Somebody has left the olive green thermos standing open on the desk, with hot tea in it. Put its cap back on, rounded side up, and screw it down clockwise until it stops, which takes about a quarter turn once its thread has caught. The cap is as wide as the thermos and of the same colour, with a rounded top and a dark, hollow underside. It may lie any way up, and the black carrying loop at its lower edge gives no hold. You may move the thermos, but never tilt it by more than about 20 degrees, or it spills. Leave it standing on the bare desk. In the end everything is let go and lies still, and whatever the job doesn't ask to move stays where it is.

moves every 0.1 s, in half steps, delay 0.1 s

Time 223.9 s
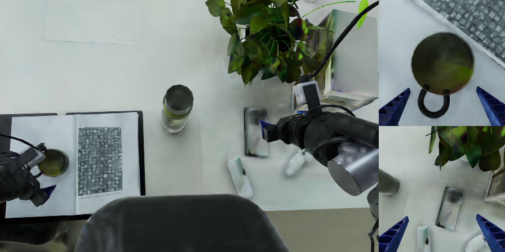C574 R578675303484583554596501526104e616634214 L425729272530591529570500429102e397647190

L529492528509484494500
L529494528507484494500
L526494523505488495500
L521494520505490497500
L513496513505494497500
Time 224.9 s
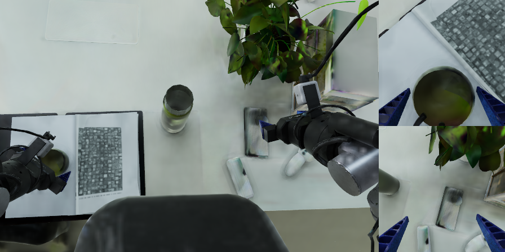C574 R578675303484583554596501526104e616634214 L432728279529587540581500442102e404653189

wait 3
L500500500500500500463
L500500500500500500463
L500500500500500500477
L500500500500500500488
L500500500500500500488
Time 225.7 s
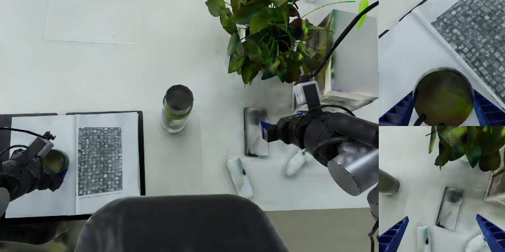C574 R578675303484583554596501526104e616634214 L432728280529587541581500442079e403653189

L500500500500500500488
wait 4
R480492502501494506500 L502480500
R460484505504488509500 L502458502
R436470508508480517500 L506430509502498491490
R414460509509474523500 L513412511501496485490
R402452512512470526500 L518398518501494475490
R394450512514468528500 L530388526500492463490
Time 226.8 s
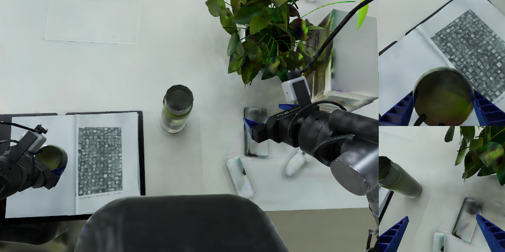C574 R562668304464576553589512543104e615636217 L435712280537584540582491444079e400651190

R392450512514468528500 L534392533499488459490
R390448511514468528500 L541396538497490460490
R390448512515470529500 L549400542495492458490
R390450512517470531500 L551404546494492456490
R390454511517470531500 L556412547491492453490
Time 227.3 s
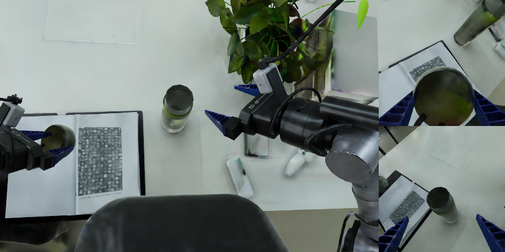C574 R533655307431555547568525569104e609643226 L448685288563566541576457452079e397650199

R390454511517472529500 L560416548489494451490
R398460513516474527500 L562422549487496450490
R406466511516476527500 L564428549485498450490
R426476508511484522500 L564436547483500451490
R442482507508488517500 L562440546481502451490
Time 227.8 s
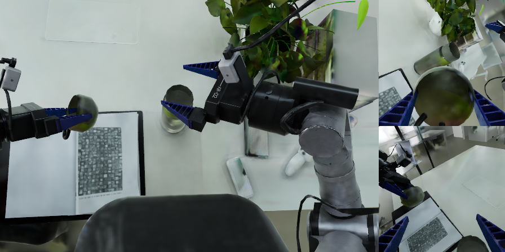C574 R507644310411528535542526587104e597652236 L465664300585536537550422462079e401656214

R462488506507490511500 L559446544481504453490
R474492504503494505500 L557450543481506453490
R488496503 L554456541479510451490
R496498501 L552460540477512454490
L544468533479512460490
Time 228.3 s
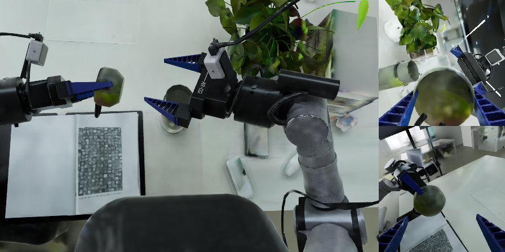C574 R500642310407521530535525590104e592654239 L480650310596501528508403477079e413661229

L537472529481514463490
L528482522485512471490
L520488518489510478490
L513492511493506485490
L508494510494504491490
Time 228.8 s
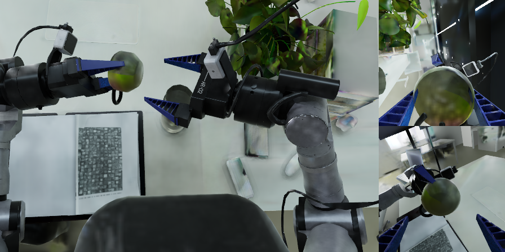C574 R500642311407521530535525590104e592654239 L488644315596478519479403491079e423661241

L503498505
hold
hold
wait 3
R489502505
R477502509497500497500
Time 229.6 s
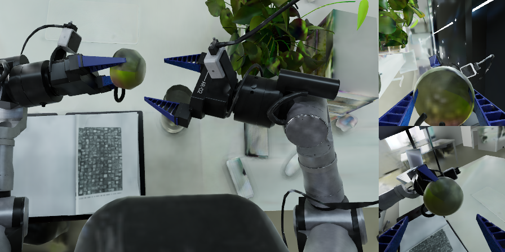C574 R499642311407521531535525590104e591654240 L489644316595476518476403493079e424661242

R462504513496498493500
R450508515498498492500
R449510511
R455510510
R467510509
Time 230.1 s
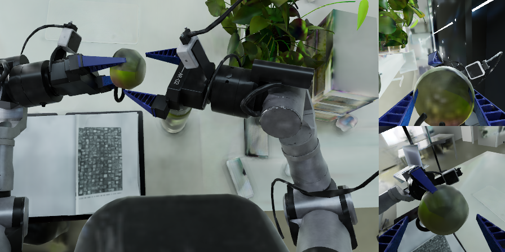C574 R489644315408525530536525590104e586654248 L489644316595476518476403494079e424661242

R475508506
R482504504
R486502503
R491502504
R492504502
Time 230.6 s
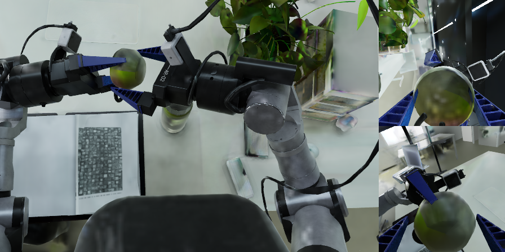C574 R483645316408525530536525590104e583654250 L489644316595476518476403493079e424661242

R496502501500500500460
R500500500500500500460
R500500500500500500460
R499498496500498500460
R499498496500498500460
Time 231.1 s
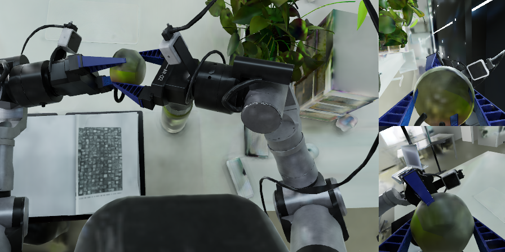C574 R483645317408526530537525590080e582654250 L489643316595475517476403494079e424661242

R499500496500498500460
hold
hold
hold
hold
L500500502500498500525
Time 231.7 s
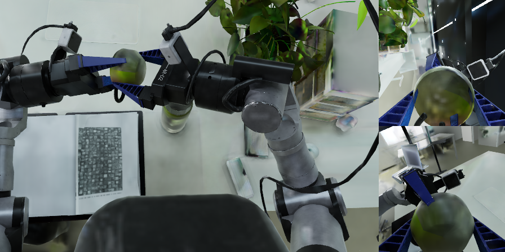C574 R483645317408526530536525590080e582654250 L489643316595475517476403493079e424661242

L500500502500498500525
L500500498500500500516
hold
hold
hold
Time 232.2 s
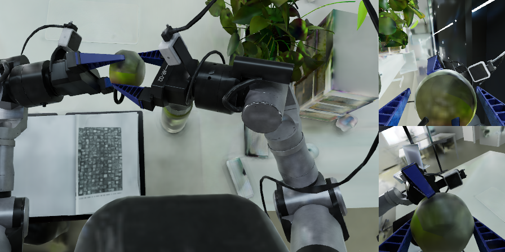C574 R483645316408526529535525590080e582654251 L489644317595476518477403493102e424661242

hold
L481504496
L461508492
R511502502496502491490 L436518490
R520506500494502483490 L419524487
R534510496491500471490 L445520482487496505500
R542516497485500462490 L482514475472492511500
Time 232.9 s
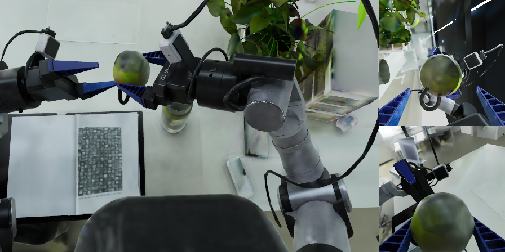C574 R486647316411535529539526589080e584650254 L476647313595477519477403495102e418660239

R547522500486500456490 L512504462466490514500
R551532499483502451490 L525500457463488517500
R551536499480502449490 L535498453463486517500
R547538500483502451490 L535498455463484517500
R547542498483502451490 L539500463464484514500
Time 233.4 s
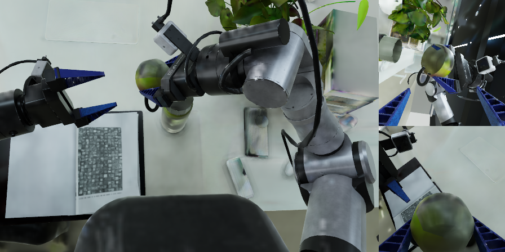C574 R499655315435573521550521584080e585634268 L480648305594499535488405528102e411662220

R547544498483502451490 L539498471470486511500
R543544501483504451490e468428542 L534498480477488507500
R543546499482504449490e464426539 L528500488483490506500
R543542501485504452490 L519500494488494503500
R536540498484504458490 L513498495494496501500
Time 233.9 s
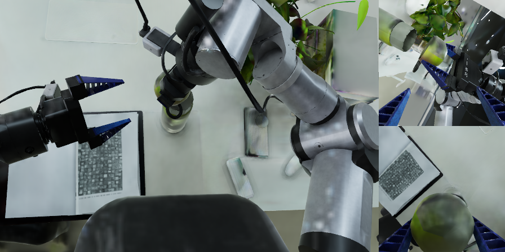C574 R510667314474596509559509581080e576618279 L487649300588516544491414550102e406659212

R529532500489504468490 L506500499e490492500
R522524499492502473490e468462513 Le490492502
R514516499494502481490e482458510
R513508503497502488490
R509504502
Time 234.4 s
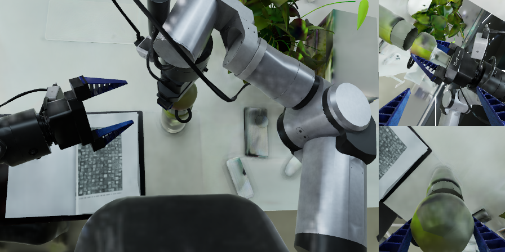C574 R516673314498600501561501579080e567611283 L488649300588518545491415551102e404658211

hold
hold
hold
R500506500
R498510500
R497512503
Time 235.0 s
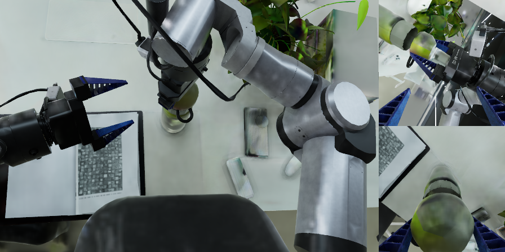C574 R516674314500600500561500579080e566610283 L488649300588517545491415551102e404658211

R498512502e503474503
R498510502e505468503
R505504505
R502506500
R500506500
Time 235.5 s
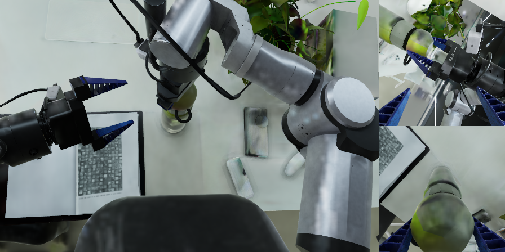C574 R516676314500600500561500579080e566607283 L488649300588517545491415551102e404658211

R500508500e500478502
R500508500e500476502
R505506505
R500508500
R500508500
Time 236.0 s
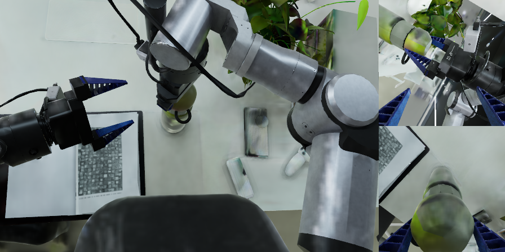C574 R516678314500600500561500579080e567604283 L488649300588517545491415551102e404658211

R500506500
R500506498e500486500
R500508498e498484500
R502506502
R500506500
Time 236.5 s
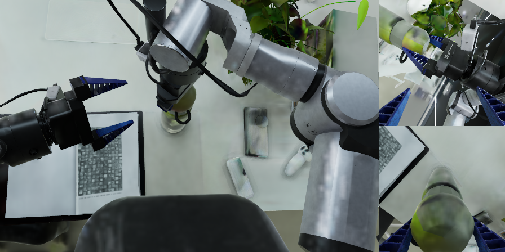C574 R516680314500600500561500579080e567603283 L488649300588517545491415551102e404658211

hold
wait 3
R500508498 L502516502491500498500
R500514500 L505532503483498496500
R500518500 L509554504472494494500
R500518500 L512570506465492491500
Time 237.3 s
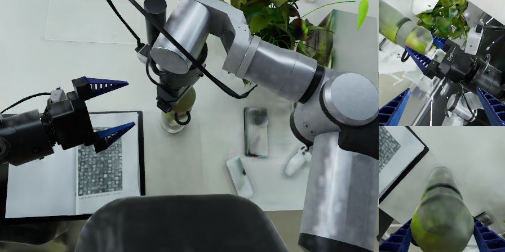C574 R516682314500600500561500579080e567604283 L489654300587520545488420559102e405659211

R500518500 L516584507459490491500
R500518500 L516590509455490490500
R500516500 L520590508455488490500
R500518500 L522590514455486490500
R502520498 L528586514455486490500
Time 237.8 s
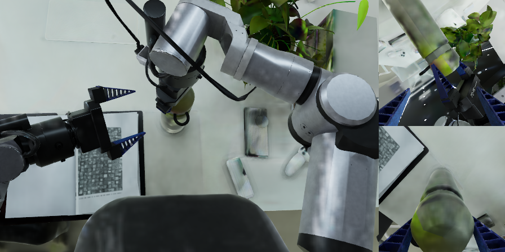C574 R516684315499600500561500579080e566605283 L493676302585529544475450583102e410662211

R503522497 L528586516455486492500
R505516495 L537580518457486491500
R502508500 L542578523457484491500e552522523
R502508500 L553564527463484492500e556520530
R502504498 L560550528468486493500
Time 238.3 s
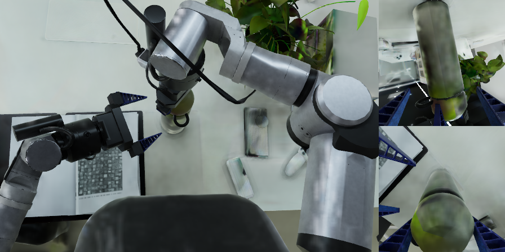C574 R516687315499600500561500579080e566607283 L502698307581540542459489590102e420667216

L562532529483494496500
L560520530
L549512526
L539506520e508494535
L528502514e494492530
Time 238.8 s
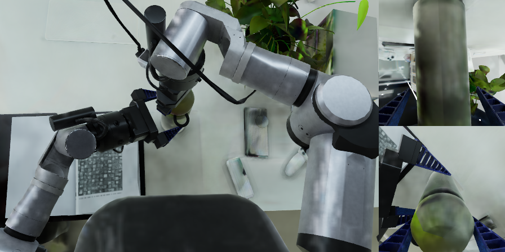C574 R516687315499600500561500579079e566607283 L516705314581542541455500589102e431669225

L521502510
L514500507
L512500508
L507500505500500500472
L505498503502500500472e490496508
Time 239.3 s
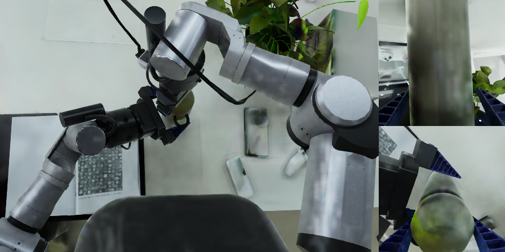C574 R516688314500600500561500579079e566607283 L520706316581543541455500589096e431668229

L502496502502500500484e490496508
L500496502500500500495
L501496504500500500495
L501496504500500500494
L501496504502500500504
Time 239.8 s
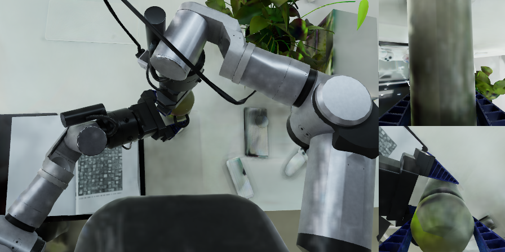C574 R516688314500600500561500579079e566607283 L520706316581543541455500589080e430667230

L500496502
L500496502
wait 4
R498502500500516500490
R500502500500532500490
R500502500500546500490
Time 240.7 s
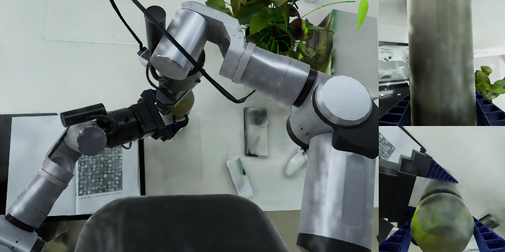C574 R516688315500600500568500573079e566607283 L520706316581542541455500589080e430667230

R500504500500556500490
R500504500498556500490
R500502500498556500490
R500502500500556500490
R500504500500556500490
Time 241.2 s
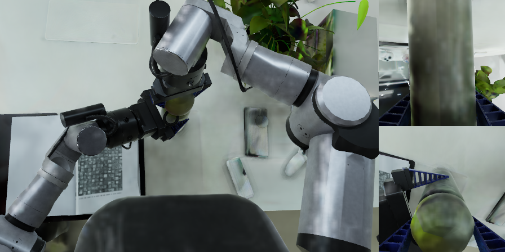C574 R516688314500600500595500530079e567607283 L520706316581542541455500589080e430667230

R500504500500556502490
R500504500500556502490
R498502500500556500490
R498502500500556500490e507516496
R498502500500556502490e511518495
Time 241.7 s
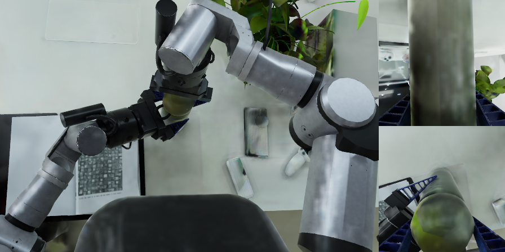C574 R516688314501600500597499477079e569608283 L520706316581542541455500589080e430667230

R498502500500556502490
R498502500500556502490
R498502502502556502490
R498502502502556500490
R498502502500556500490
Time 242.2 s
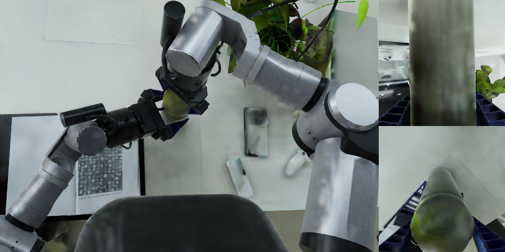C574 R516688314501600500571500430079e572610282 L520705316581542541455500589080e430667230

R499502504500556502490
R499502504502558502490
R501502506502532500490 L498504500
R503502503502506500490e502510498 L498506498
R503502505e502510498 L498506498
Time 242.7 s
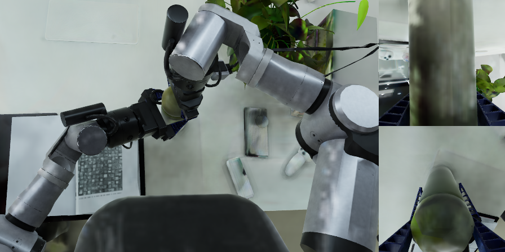C574 R515688313500600500538500407078e573611281 L521705316581542541455500589080e430667230

R503502505 L498506498
R503502505 L498506498
R503502505 L498506498
R503502503 L498504498
R503502503 L498504498
R503502503 L498504498
R503502503 L498504498
L498504498
L498504498
L498504498
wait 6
R502502502500500500526 L500502498498500500523
R502502502500500500526 L500502498498500500523
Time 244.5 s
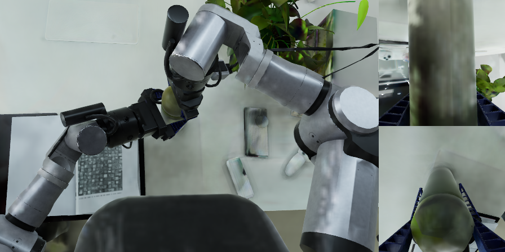C574 R516688314500600500538500407080e573612281 L520705316581542541455500589084e430667230

R500500498500500500521 L504494501502500500514
L505492503
L504492501
L504494501
L502496502
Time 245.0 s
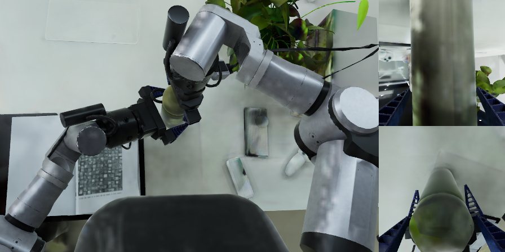C574 R516688314500600500537500407102e574612281 L520706316581543541455500589102e429667230

R500486500 L488492494
R500474500 L477486489
R498458500 L459478481
R498446500 L449468475
R498436502 L449460475
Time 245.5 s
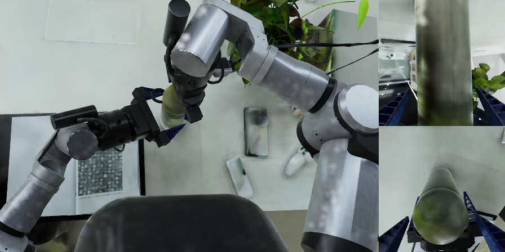C574 R516682314500600500537500407102e574609281 L514702313581542541455500589102e425667227

R498432502 L453454476
R498434500 L463458482
R498440500 L475466487
R498454500 L484478491
R498462502e498460500 L488486494
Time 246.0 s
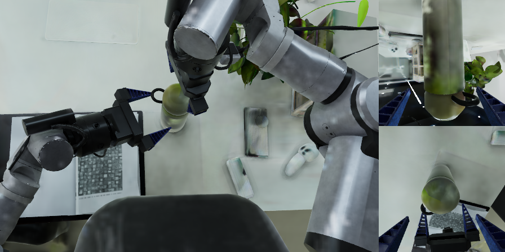C574 R516667314500600500538500407102e574601282 L505692309581542541455500589102e416664221

R500476502e500462498 L493496495
R501484506 L496500499
R500494500
hold
hold
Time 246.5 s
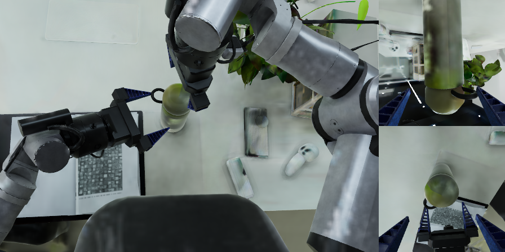C574 R516662314500600501538501407102e574596282 L504691308581542541455500589102e415664220

hold
hold
hold
hold
hold
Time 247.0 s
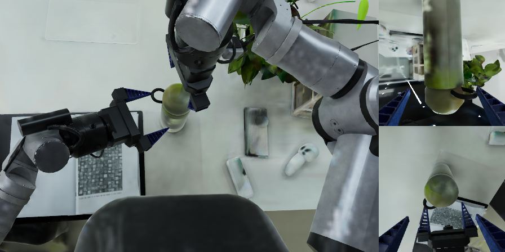C574 R516662314500600501538500407102e574596282 L504691308581542541455499589102e415664220

hold
hold
hold
hold
hold
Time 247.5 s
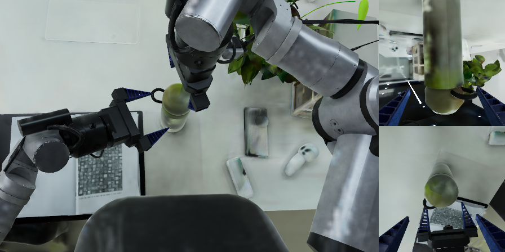C574 R516662314500600500538500407102e574596282 L504691308581542541455499589102e415664220

hold
hold
hold
hold
hold
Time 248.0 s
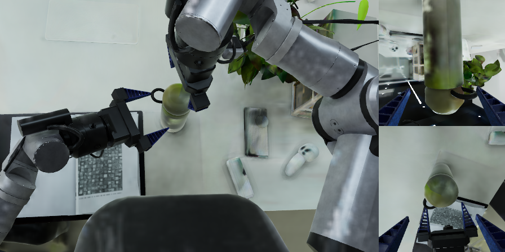C574 R516662314500600500538500407102e574596282 L504691308581542541455499589102e415664220

done
